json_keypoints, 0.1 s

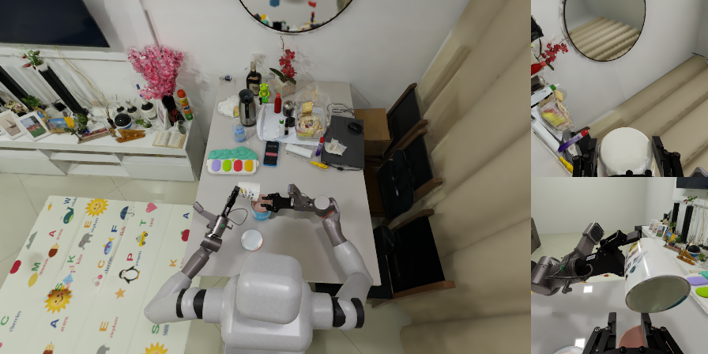R 451 36 197, 10 98 -18, 99 -10 -3, 29. L 493 161 228, 84 -38 39, -50 -22 84, 65. Camera -85 9 1313, 51 2 -86, 5 -100 1
{"right": {"points": [439.7, -81.7, 218.0, 427.1, 38.4, 197.6, 475.7, 33.3, 196.2]}, "left": {"points": [392.4, 207.0, 180.9, 471.9, 152.0, 263.6, 513.8, 170.8, 192.6]}}

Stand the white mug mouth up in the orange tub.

{"right": {"points": [439.8, -81.7, 218.1, 426.7, 38.4, 197.7, 476.3, 33.2, 196.3]}, "left": {"points": [392.8, 207.5, 184.1, 481.9, 157.3, 250.6, 503.9, 167.0, 214.0]}}
